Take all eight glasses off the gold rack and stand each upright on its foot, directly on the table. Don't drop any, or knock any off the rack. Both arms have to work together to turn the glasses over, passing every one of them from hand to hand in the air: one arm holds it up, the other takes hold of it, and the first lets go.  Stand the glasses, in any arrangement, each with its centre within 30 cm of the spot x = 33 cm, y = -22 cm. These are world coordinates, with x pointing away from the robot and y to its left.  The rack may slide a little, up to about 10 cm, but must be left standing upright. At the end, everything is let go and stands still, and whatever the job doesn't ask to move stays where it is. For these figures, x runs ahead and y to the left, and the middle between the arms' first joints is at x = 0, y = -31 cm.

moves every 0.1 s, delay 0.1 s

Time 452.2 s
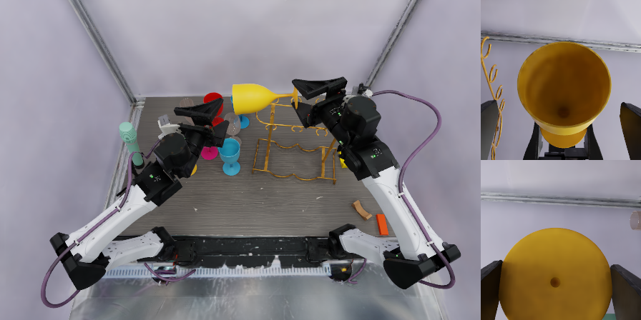C561 R534627373461506592513599499075 L483633363531498595488401502086

R498502500 L500503500
R499501500 L500503500
L500503500
L500503500
L500503500
L500503500
L500503500
L500502500
L500502500
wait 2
L503500501500497500500
L507497501500494500500
L521495498500493501500
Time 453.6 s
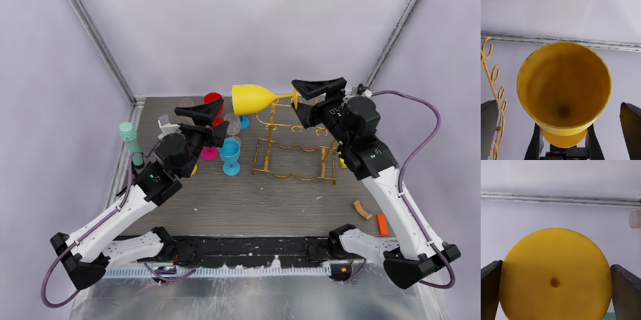C561 R534628373461507592513599498075 L484634364530499595489401502086

L534490495500494500500
L531483495502494499500
L531477497503496497500
L529478501503497497500
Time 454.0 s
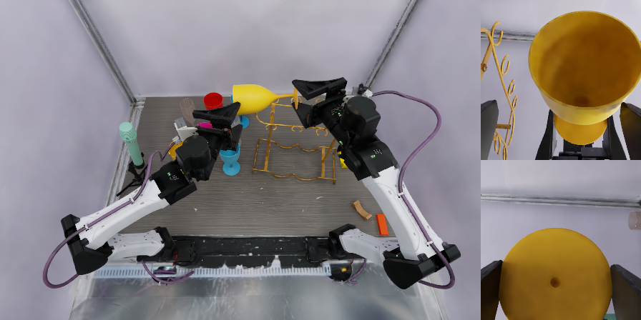C561 R534628373462507592513599498075 L495636362529502596494400504086

L525477502503498496500
L522479508502499496500
L518481510502500496500
L514481512502501496500
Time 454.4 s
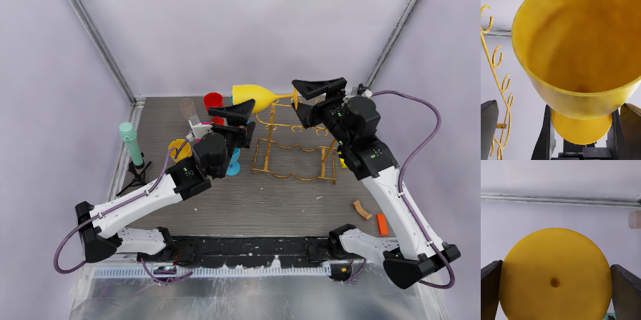C561 R534628373461507592513599498075 L504635364528502596495400503086

L511484512502501496500
L505485512502501497500
R499498499 L502486512502500497500
R499498498 L501487512501500497500
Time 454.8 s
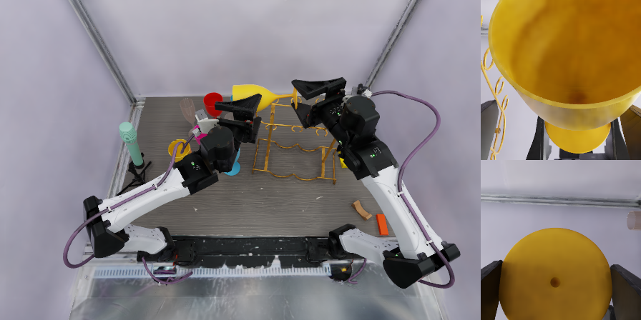C561 R534629374462508592513599497075 L507633368529501596494400503086

R499497498 L502488510
R500497499 L501489509
R501497499 L500490509501499498500
R501497499 L499490508
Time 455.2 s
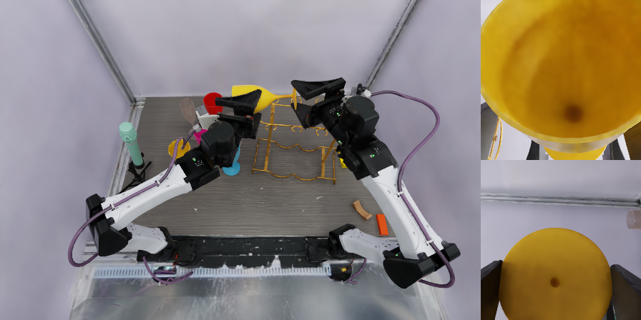C561 R534629374461508592513599497075 L508633370529501596493400503086

R500497499 L499490507
R500497499 L499491505
R500497499 L499491503
R501497499 L499491503
